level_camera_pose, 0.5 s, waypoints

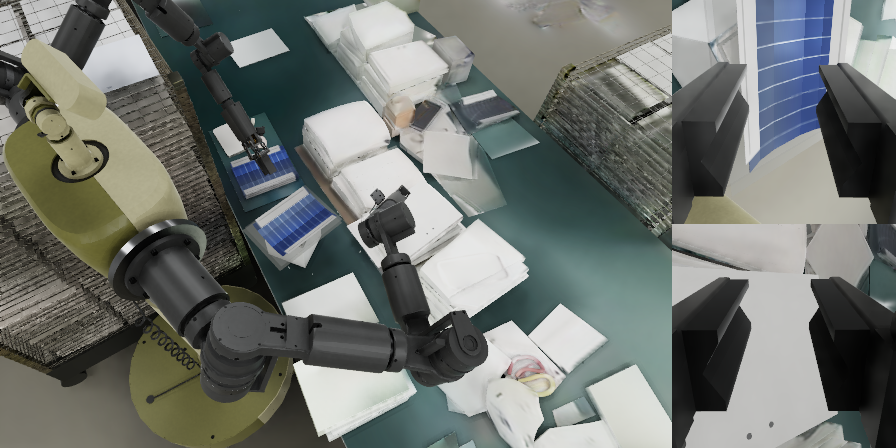R 162 978 685, 28 64 71, 65 -67 35, 25. L -198 991 797, 49 68 -55, 46 -74 -50, 30. Camera 1235, 0 85 52, 100 0 0
R541745421528564571565433535025 L451748449549568445546426450030

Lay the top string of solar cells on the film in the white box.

done
